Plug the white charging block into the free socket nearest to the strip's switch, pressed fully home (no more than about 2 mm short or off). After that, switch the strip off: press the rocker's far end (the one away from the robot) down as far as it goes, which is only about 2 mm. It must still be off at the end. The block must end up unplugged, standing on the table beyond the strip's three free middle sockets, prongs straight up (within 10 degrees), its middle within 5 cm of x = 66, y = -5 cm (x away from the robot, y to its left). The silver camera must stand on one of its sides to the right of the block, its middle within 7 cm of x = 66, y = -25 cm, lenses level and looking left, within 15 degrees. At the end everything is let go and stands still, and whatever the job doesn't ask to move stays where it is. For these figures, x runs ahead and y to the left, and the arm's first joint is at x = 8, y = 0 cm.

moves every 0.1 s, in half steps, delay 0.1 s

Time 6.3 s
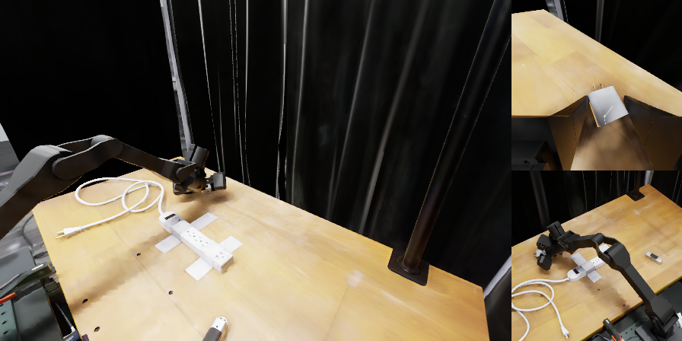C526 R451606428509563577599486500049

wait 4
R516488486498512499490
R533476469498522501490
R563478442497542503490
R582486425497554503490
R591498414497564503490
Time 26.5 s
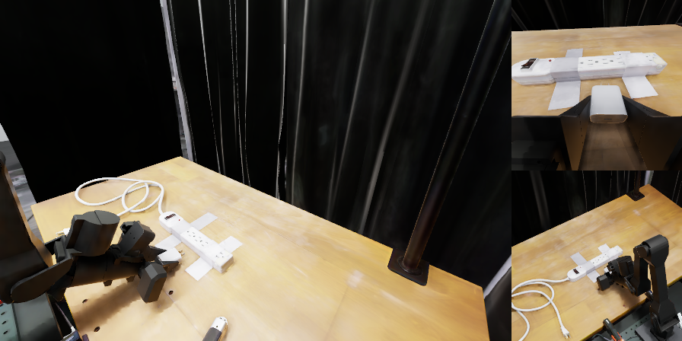C526 R447607344559554560571500430038

R499500498500500500526
R498494499486500515518
R502480501472500528500
R500478500456500542500
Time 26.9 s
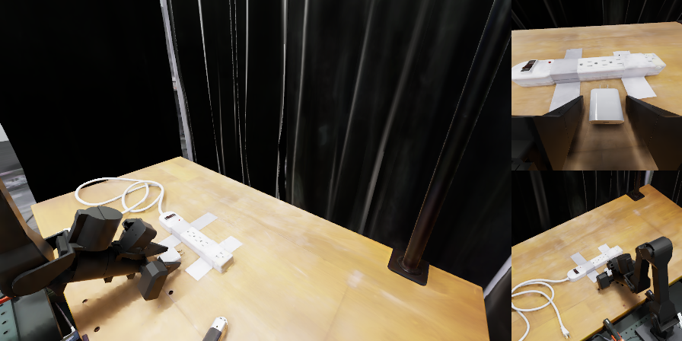C526 R446606344553566553571501429060

R498476499448498548500
R499476498445498552500
R497480497444498554500
R497482497450500547500
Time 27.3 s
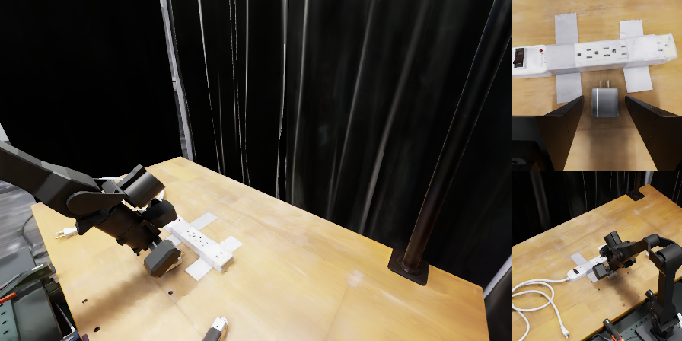C526 R446602344527592528571500430060

R496484499456498540500
R499490498470500527500
R500492500478500519500
R500496500489500510500
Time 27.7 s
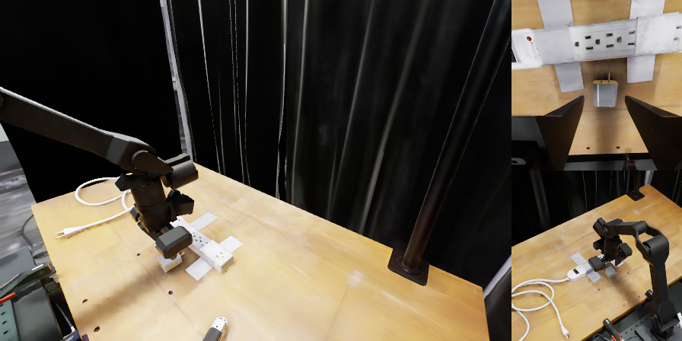C526 R445600343502600502572500430060

R502496501
hold
hold
hold
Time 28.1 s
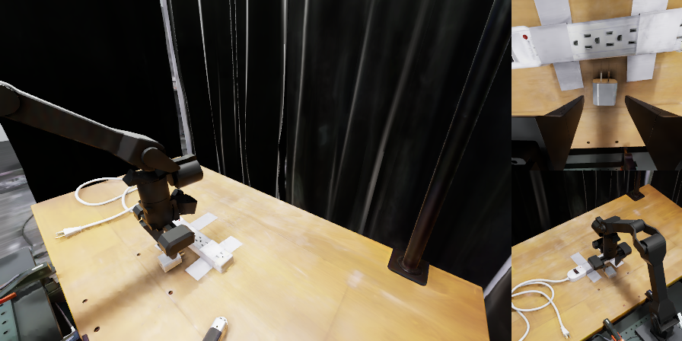C526 R445599343499600499572500430060

R501518498
R499538496502502499500
R499542496
R501538498
R501520502500500500468
